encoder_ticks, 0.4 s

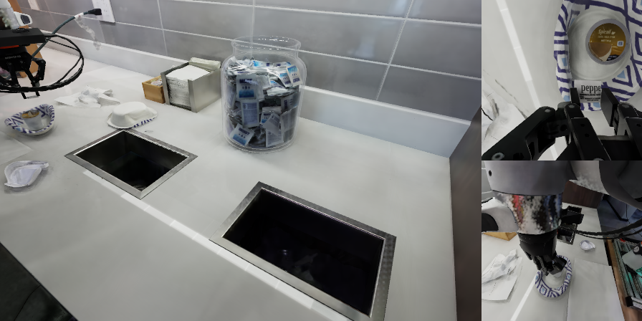R joints 8 12 27 -122 -7 132 -40, 464 320 91, -2 0 -100, -98 21 2, 28. Camera 233 -598 389, 66 45 -60, 58 -82 1
2140,2184,2354,662,1971,3553,1597,28

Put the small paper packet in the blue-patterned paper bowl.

2147,2158,2365,624,1970,3576,1582,17
